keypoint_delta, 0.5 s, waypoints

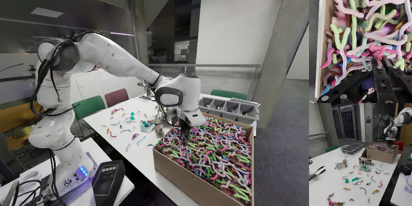R 126 423 416, 0 100 1, 50 -1 87, 5. Camera 641, -3 41 91, 100 7 0

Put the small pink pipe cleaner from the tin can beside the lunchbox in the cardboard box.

R516518498490499482507500513
